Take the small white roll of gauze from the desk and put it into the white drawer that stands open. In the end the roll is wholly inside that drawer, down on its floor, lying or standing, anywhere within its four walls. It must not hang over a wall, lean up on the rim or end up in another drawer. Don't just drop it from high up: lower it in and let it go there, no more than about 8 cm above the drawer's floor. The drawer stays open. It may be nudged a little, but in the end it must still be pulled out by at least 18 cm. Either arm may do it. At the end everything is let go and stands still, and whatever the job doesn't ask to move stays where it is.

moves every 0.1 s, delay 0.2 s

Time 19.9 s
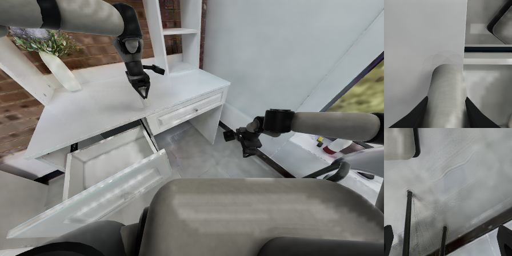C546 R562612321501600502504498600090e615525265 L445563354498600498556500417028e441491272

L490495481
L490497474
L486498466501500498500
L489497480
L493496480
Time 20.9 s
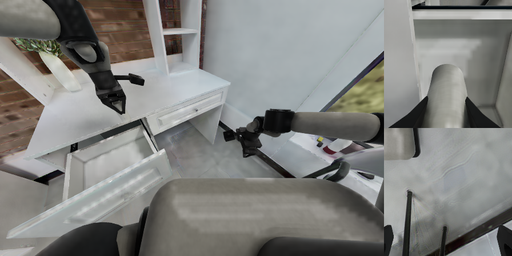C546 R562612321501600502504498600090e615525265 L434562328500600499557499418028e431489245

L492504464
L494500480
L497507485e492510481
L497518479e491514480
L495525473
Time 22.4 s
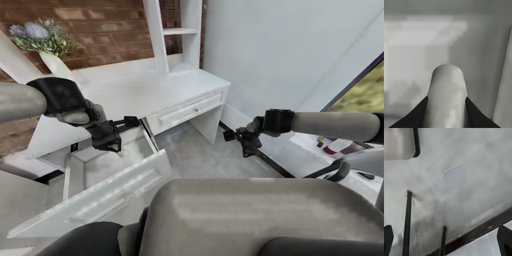C546 R562612321501600502504498600090e615525265 L428592306499600499556499417028e423499233

L501540496
L502527494
L502523498
L502524502
L502528499
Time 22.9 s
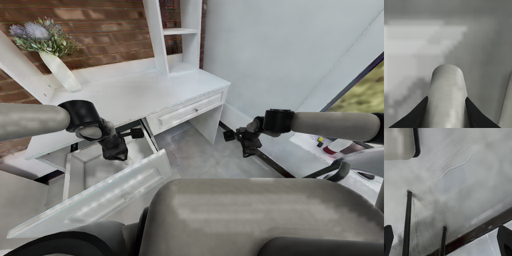C546 R562612321501600502504498600090e615525265 L428605306499600500556501417028e421502240

L502522500
L502512501
L503509502
L502509504
L501510502
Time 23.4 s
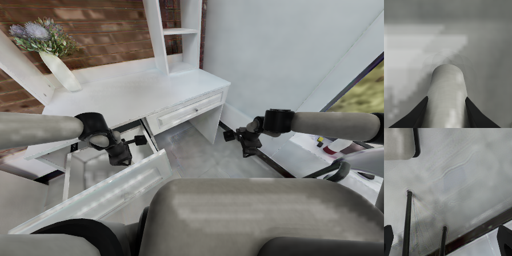C546 R562612321501600502504498600090e615525265 L428615305499600499556499417028e420504247

L502507502
L502505503
L502504504
L501504504
L502504504
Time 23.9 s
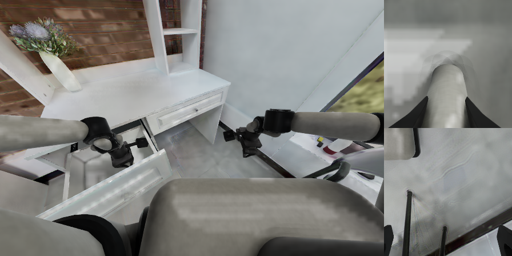C546 R562612321501600502504498600090e615525265 L428619305499600498556499417028e419506249

L502504503
L502503503
L501501503
L501500503
L501499504
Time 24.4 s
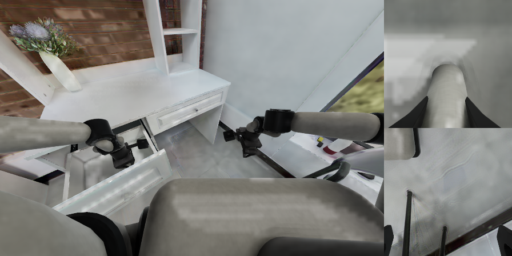C546 R562612321501600502504498600090e615525265 L428621305499600498556499417028e419506251

L501499503
L501499502
hold
hold
L501500501500500500535
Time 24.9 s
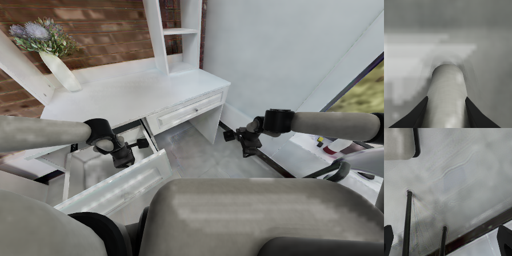C546 R562612321501600502504498600090e615525265 L428621306499600499557499418028e419506251

L501500500500500500535
L500500500500500500523
L499500500500500500505
hold
hold
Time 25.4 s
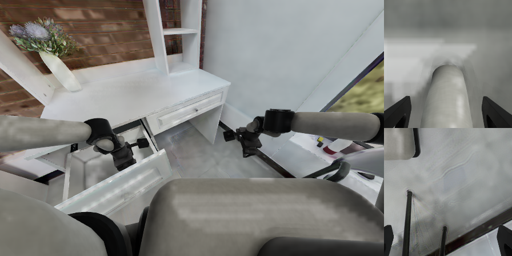C546 R562612321501600502504498600090e615525265 L429621306500600499557500418062e419506250

hold
L500491500
L500482500
L499467500
L497457500
L497447500
L497443500
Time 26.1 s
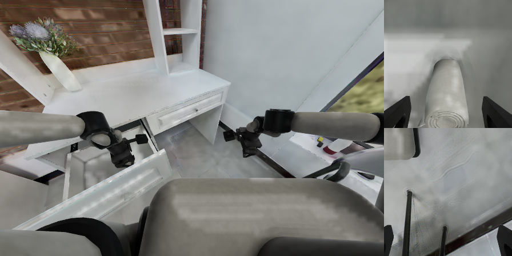C546 R562612321501600502504498600090e615525265 L430610307501600499556499417062e420503243

L497443501
L497446501
L498456500
L498463502
L499480501
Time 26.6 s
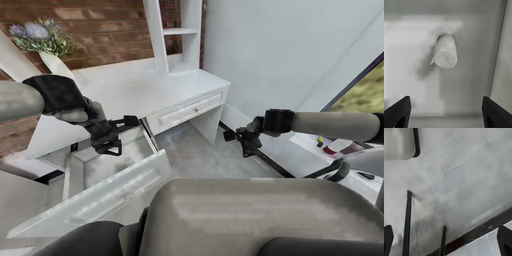C546 R562612321501600502504498600090e615525265 L429584306501600498556498417062e423499229

L498493501
L499500499
L499500498
L498500498
L498500498
hold
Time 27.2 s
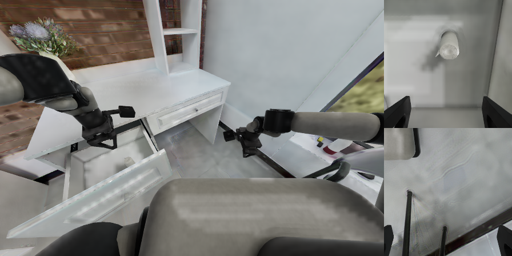C546 R562612321501600502504498600090e615525265 L429579307500600500556500417062e423499226

hold
hold
hold
hold
hold
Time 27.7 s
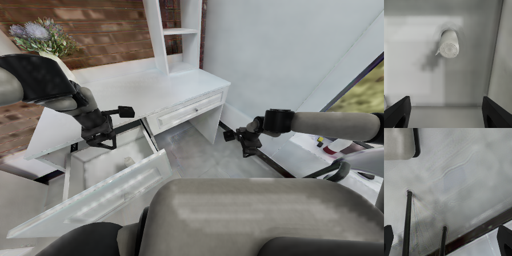C546 R562612321501600502504498600090e615525265 L429579306500600499556500417062e423499226

hold
hold
hold
hold
hold
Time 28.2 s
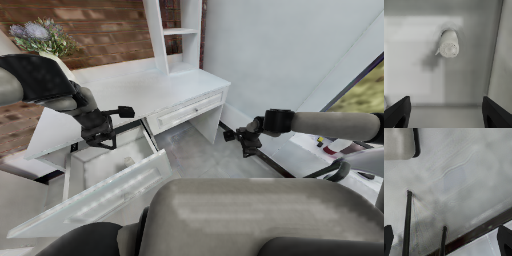C546 R562612321501600502504498600090e615525265 L429579306500600499556500417062e423499226

hold
hold
hold
hold
hold
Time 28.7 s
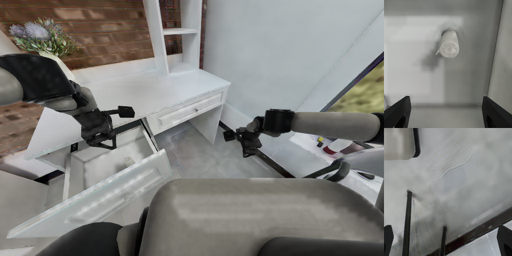C546 R562612321501600502504498600090e615525265 L429579306500600499556500417062e423499226

done
